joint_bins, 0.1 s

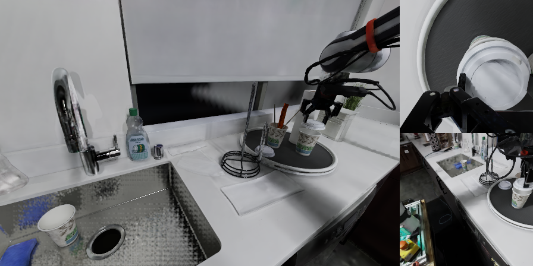R joints -17 24 -2 -95 1 122 15, 644 -220 180, 4 -2 -100, 57 82 0, 74. Camera 230 516 406, 84 -36 -42, -37 -93 5

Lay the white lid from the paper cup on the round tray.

128 128 128 128 128 128 128 186
